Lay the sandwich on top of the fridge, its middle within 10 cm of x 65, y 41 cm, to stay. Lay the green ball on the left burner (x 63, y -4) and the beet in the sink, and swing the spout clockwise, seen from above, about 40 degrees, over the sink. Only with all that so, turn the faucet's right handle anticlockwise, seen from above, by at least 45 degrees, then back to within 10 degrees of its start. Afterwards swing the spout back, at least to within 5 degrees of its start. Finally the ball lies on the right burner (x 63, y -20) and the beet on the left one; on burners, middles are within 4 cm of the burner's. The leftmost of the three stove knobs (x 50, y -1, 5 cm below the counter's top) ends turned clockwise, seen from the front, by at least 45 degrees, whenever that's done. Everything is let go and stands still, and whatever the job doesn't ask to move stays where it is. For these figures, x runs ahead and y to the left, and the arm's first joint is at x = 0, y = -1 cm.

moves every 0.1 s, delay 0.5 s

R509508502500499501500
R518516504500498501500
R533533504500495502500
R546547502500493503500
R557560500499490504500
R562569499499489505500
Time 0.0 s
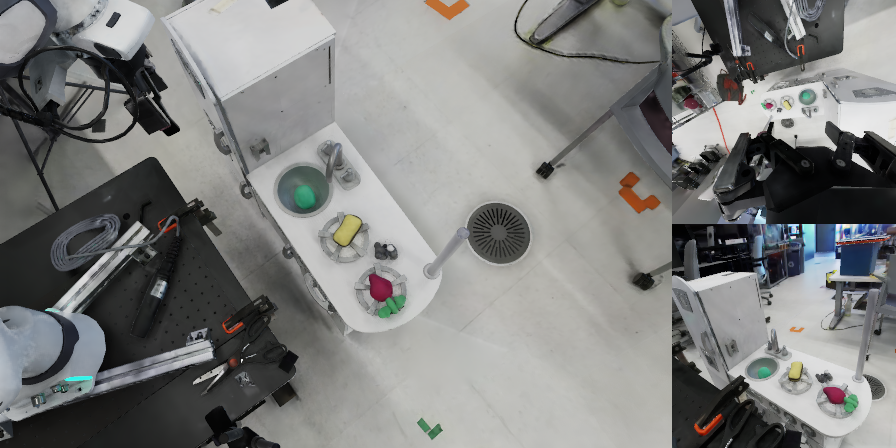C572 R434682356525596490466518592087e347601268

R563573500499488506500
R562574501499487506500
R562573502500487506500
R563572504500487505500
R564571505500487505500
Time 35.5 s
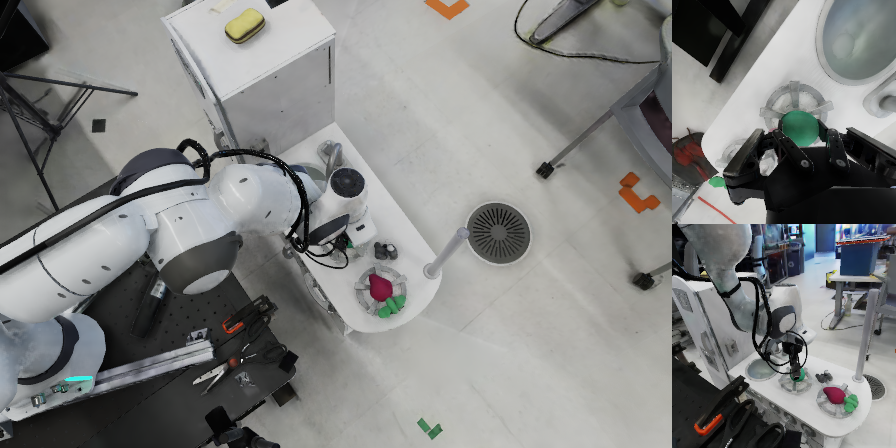C572 R503832352500600499524501597062e440680312

R501496500
R500496501
R499497501
R498497500
R498497499
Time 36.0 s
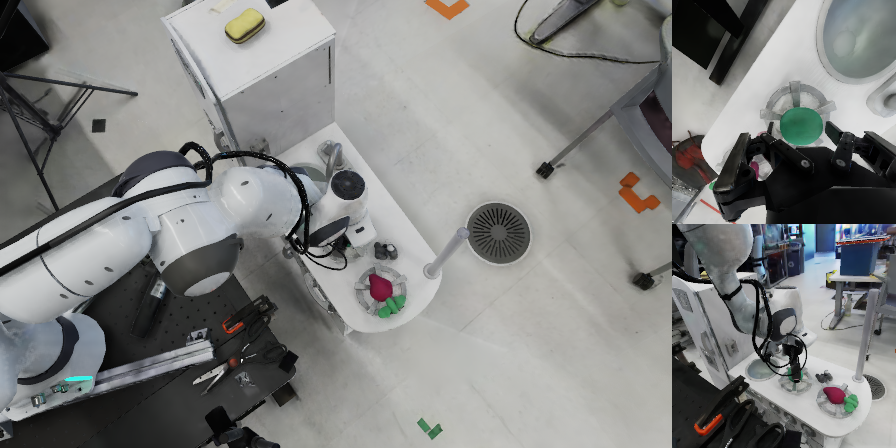C572 R503834351500600500527500596087e440682311

R498497498
R498497498
R498497498
R498498498
R498498498
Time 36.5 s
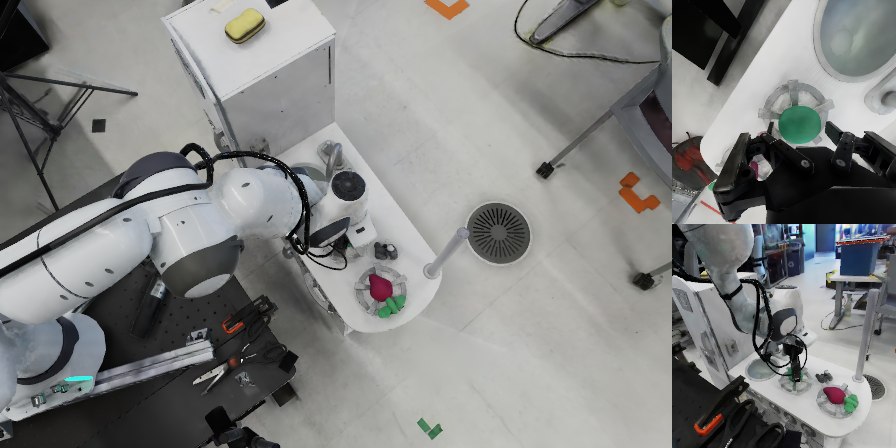C572 R504833352500600501528499596087e440681311

R498499498
R499500499
R499500499
hold
R498489498
R496478496
R498467494
R501459492
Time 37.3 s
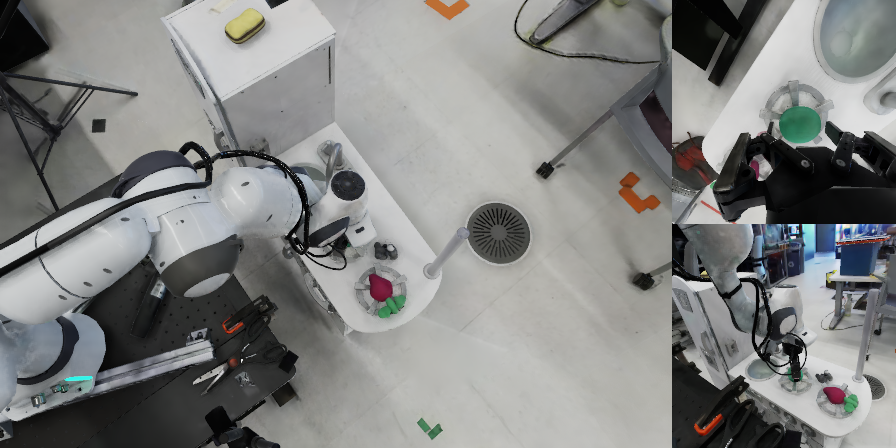C572 R503833352500600500528500596087e440680311

R506462487499504500500
R509468483499508500500
R514479473500515500500
R517487467500521500500
R524494458501527500500
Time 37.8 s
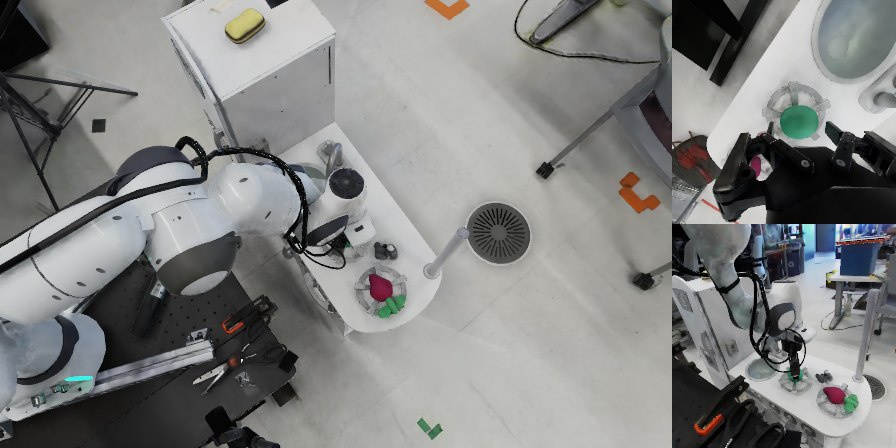C572 R503827352500600501528499596087e440675310

R530498453501531499500
R533500450502533498500
R535500451502533498500
R533501456502531498500
R532501462502528498500
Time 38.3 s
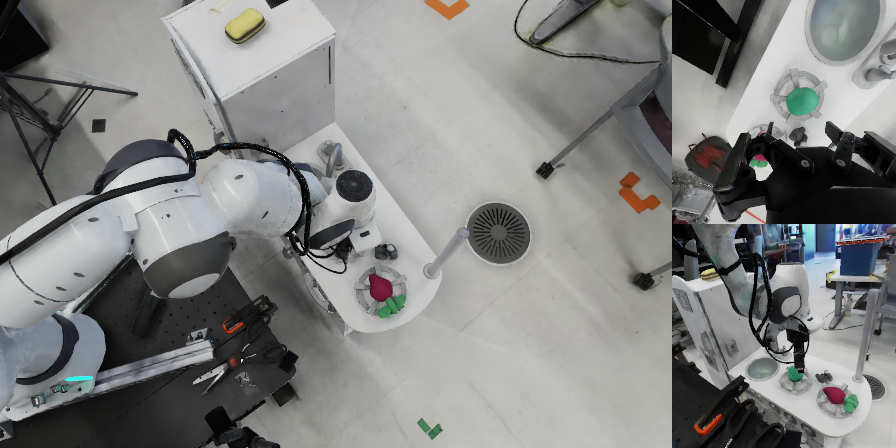C572 R509818343502600501545498589087e441666307

R529502472502523498500
R525504480502519498500
R519505489501513499500
R515507495501509499500
R511508500501505499500
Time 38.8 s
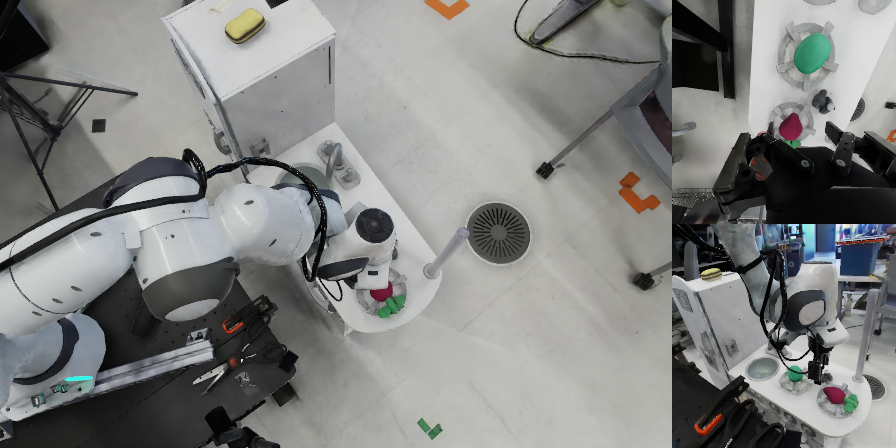C572 R520816322504600501576496565087e443666301

R509509502
R509509503
R509509503
R509509503
R509508502
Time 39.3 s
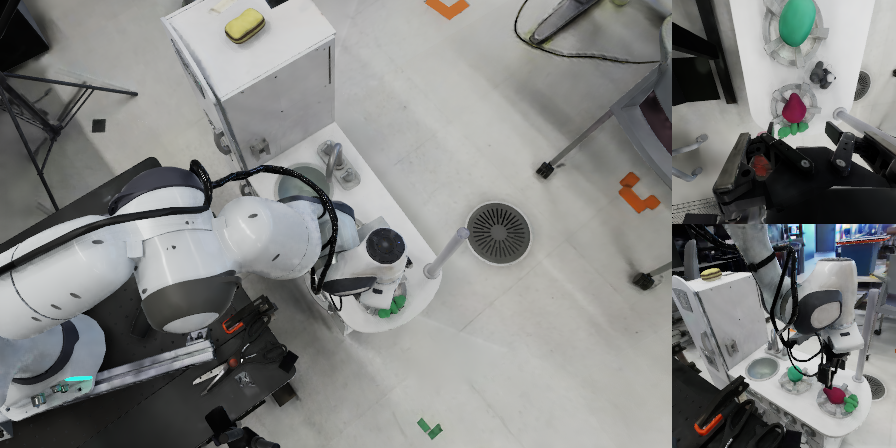C572 R524815316506600501586494551087e444666298

R507506502
R506503501
R503500501
R501498500
R499498499
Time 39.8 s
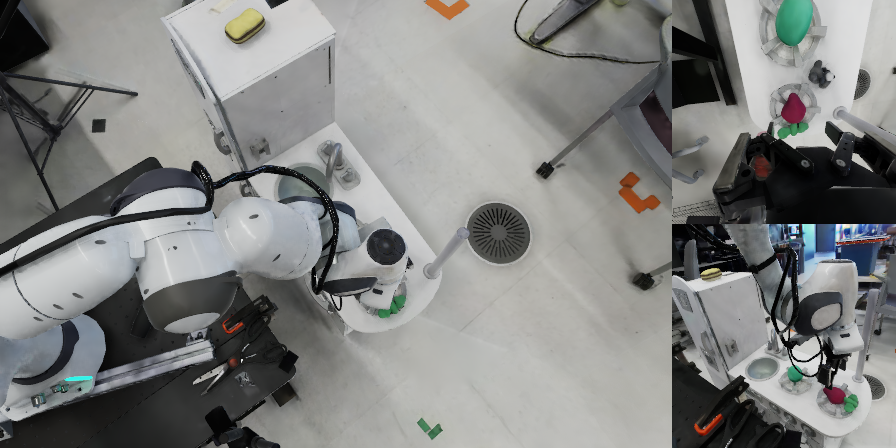C572 R525817316506600502586494550087e445667298

R498498499
R497498499
R498498499
R498498500
R498498500
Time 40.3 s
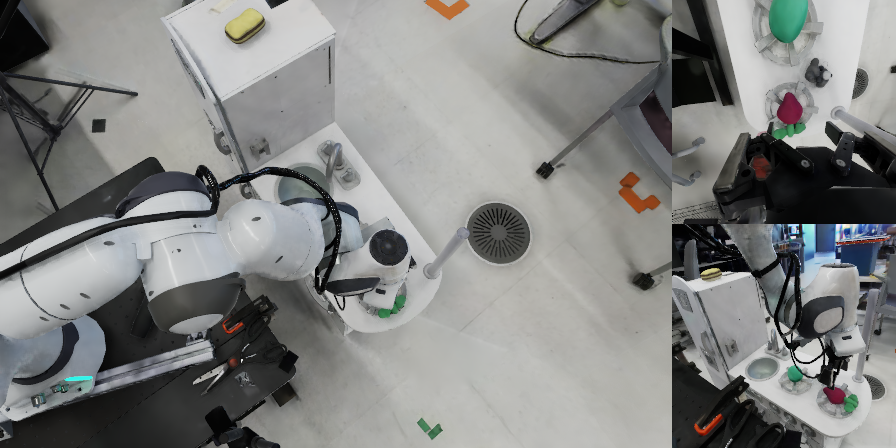C572 R527818317507600502586493550087e445670298

R498498500
R499498500
R499498500
R499498500
R499498500
R499498500
R498499500
R498499499
R498500499
R498500499
R501510501499501501500
R503520503499502500500
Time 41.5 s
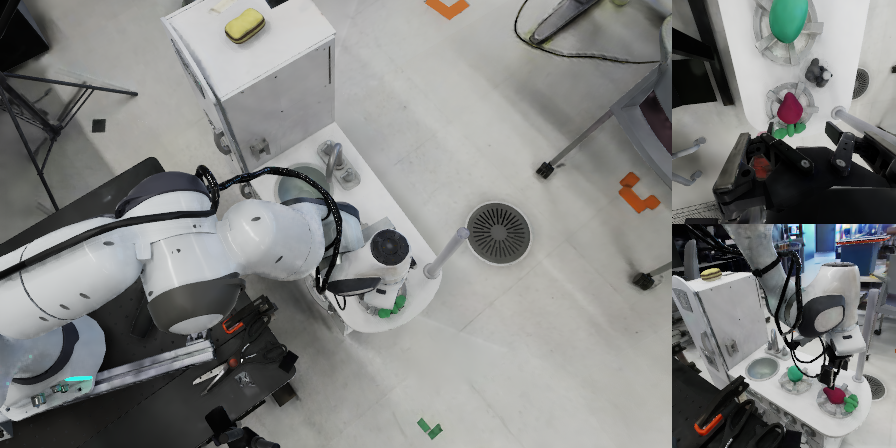C572 R527818317507600502587493550087e445670298

R504535503500504500493
R506548503500504499493
R507552502500504499493
R508550501500503498500
R509541501500502497500
R509532501500502497500
R510522502500501497500
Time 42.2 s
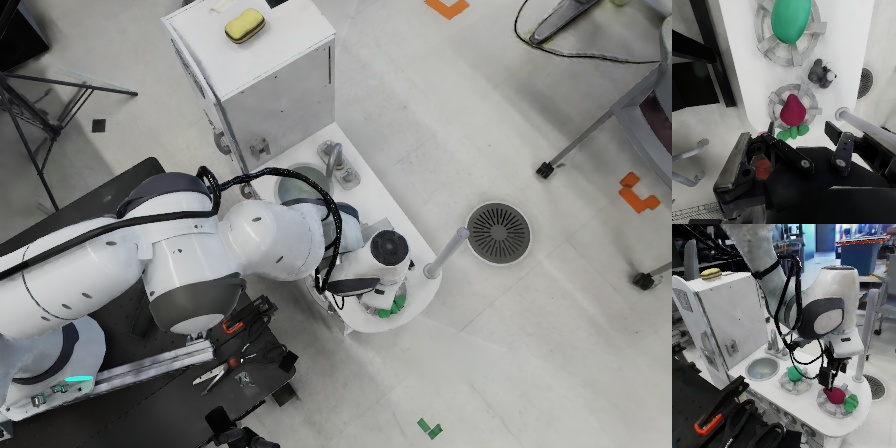C572 R525822316504600502588495547079e445673298

R511515502500501497500
R511511503500501497500
R511509503500501497500
R509509503500501497460
R508509502500500497460
